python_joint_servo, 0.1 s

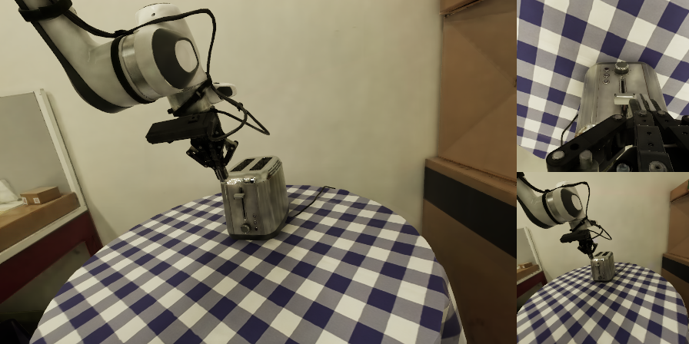R joints -24 34 15 -114 -24 161 11, 668 -80 217, 26 -2 -97, 0 100 -2, 0. Camera 165 -370 378, 89 36 -28, 32 -93 -16
arm.servo_j([-0.411, 0.593, 0.269, -1.981, -0.419, 2.807, 0.185])
arm.gripper.move(0.000)

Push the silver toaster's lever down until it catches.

arm.servo_j([-0.434, 0.632, 0.291, -1.936, -0.407, 2.810, 0.142])
